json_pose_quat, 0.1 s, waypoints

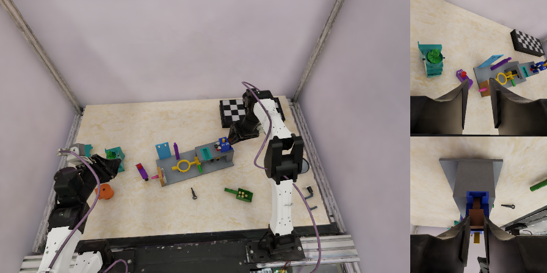R 418 -192 138, -4 25 -97, -97 -24 -3, 22. L 291 258 237, 94 -23 -26, -8 -87 48, 36. Camera -131 -43 983, 56 -3 -83, -6 -100 0
{"right": {"position": [0.418, -0.192, 0.138], "rotation": [0.087, -0.783, 0.609, 0.092], "gripper": 0.022}, "left": {"position": [0.291, 0.258, 0.237], "rotation": [0.225, 0.786, 0.110, 0.565], "gripper": 0.036}}

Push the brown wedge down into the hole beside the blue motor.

{"right": {"position": [0.415, -0.191, 0.141], "rotation": [0.090, -0.783, 0.608, 0.097], "gripper": 0.000}, "left": {"position": [0.291, 0.258, 0.236], "rotation": [0.229, 0.787, 0.112, 0.561], "gripper": 0.037}}
